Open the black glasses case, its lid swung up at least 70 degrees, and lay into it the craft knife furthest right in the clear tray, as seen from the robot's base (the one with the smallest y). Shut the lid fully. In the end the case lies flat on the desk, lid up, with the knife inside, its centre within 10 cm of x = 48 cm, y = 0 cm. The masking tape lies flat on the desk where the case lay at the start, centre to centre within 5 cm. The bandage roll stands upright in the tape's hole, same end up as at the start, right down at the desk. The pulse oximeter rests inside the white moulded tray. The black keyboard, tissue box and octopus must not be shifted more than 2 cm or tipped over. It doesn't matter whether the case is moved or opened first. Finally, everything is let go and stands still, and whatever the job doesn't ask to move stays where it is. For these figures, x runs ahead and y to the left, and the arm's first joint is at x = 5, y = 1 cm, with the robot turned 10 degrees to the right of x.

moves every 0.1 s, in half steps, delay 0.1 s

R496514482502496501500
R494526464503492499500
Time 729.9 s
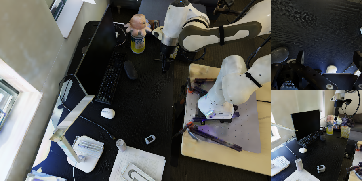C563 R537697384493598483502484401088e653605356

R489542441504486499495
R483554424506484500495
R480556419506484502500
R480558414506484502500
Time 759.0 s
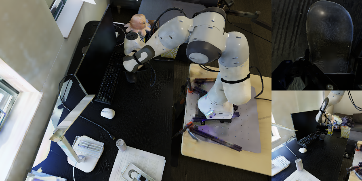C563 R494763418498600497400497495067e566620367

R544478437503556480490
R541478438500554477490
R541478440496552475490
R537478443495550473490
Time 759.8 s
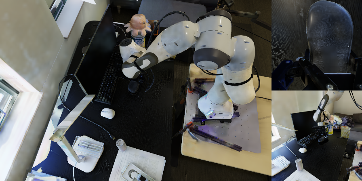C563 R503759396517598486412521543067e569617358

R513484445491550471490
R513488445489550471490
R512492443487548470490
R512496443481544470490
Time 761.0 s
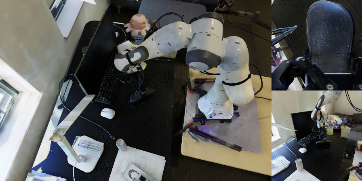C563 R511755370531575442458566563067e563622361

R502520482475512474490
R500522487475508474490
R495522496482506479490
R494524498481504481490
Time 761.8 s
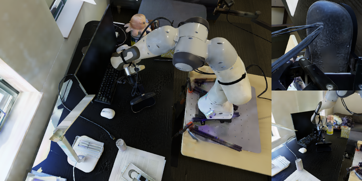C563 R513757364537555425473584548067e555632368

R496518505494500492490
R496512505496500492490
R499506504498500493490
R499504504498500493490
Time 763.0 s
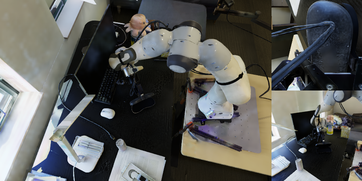C563 R512760365540549423478587544067e551639370

hold
hold
hold
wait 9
R504500499
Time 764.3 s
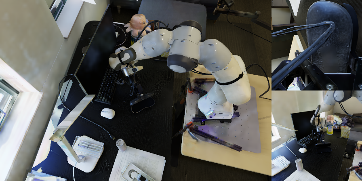C563 R512759365540549423478587544067e551639370

R504502499
R504502499
R504502499
hold
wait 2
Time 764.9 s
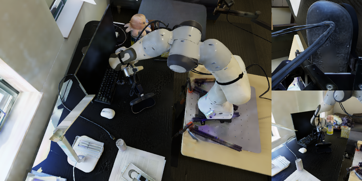C563 R513759364540549423478587544067e551638370

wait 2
R499502502502500501521
R499502502502500501521
R499502502502500501521
R502500501500500500515
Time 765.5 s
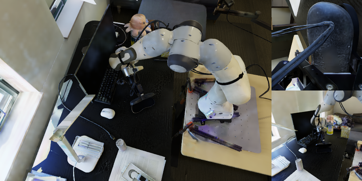C563 R513759365540549423478587544079e551638370

hold
hold
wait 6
R493492514507500505500
R486482527514500507500
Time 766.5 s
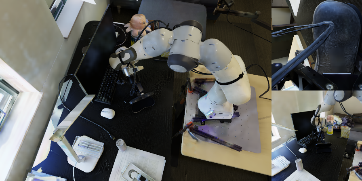C563 R513759365540550423478587545087e552638370

R480468538519500511500
R479454541523500513500
R483446534528494516500
R489446524532486518500
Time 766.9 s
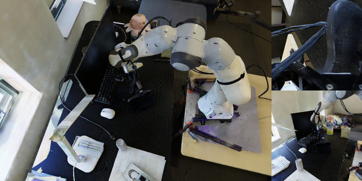C563 R510756370537558428473581552087e555633369

R496444511537480522500
R499442502540476525500
R499444491539474527500
R499446485539472527500
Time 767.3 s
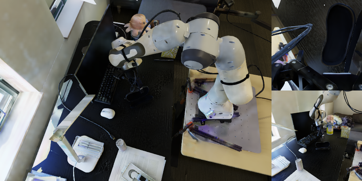C563 R508749373537575445458567562087e563623363

R499456478529466525500
R497464473520460522500
R492476468514456520494
R487486466510450519494
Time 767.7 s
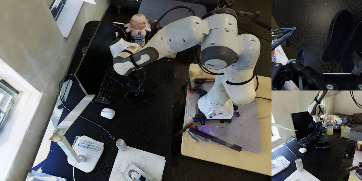C563 R507742369535586464439550562087e573613357

R482492462510446520491
R479496457508446520500
R478494454508446520494
R480492455508444520500
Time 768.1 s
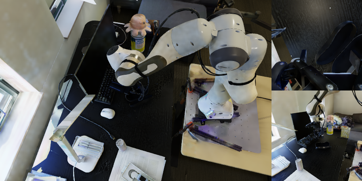C563 R504741363534591478421541547078e577611353

R479490457508444520493
R480488455508444520500
R478488456508444520494
R478490456508444520500
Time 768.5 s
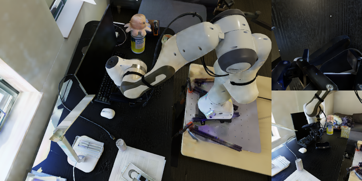C563 R501740355529595493408530525072e581609350

R477490458506446519494
R476492460507446517500
R476494462508446518494
R473494463508444518500
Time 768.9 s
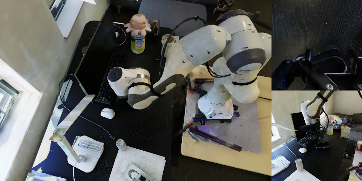C563 R497739347518598505402518497065e584607348

R467496454509444516493
R461496448507444515495
R449498439504450512487
R442500437502454507491
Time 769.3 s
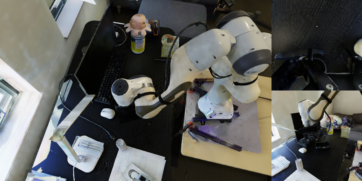C563 R492738338506599513405510471058e586607345

R434504436502458505491
R438506459503470503500
R426516459504470501491
R417524458504468501491
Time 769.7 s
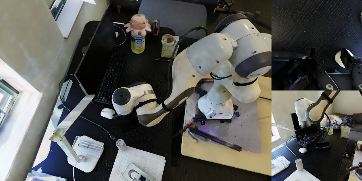C563 R488737330501599512410506456049e585608343

R406526449506464502492
R419526458504472501500
R416528455506472502492
R413528452504470501492
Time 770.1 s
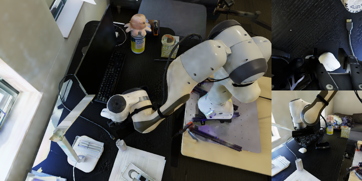C563 R479738322497599513417504444041e580611340

R405528445505466504492
R419526458504472501500
R416528455504472501491
R412530454504468501491
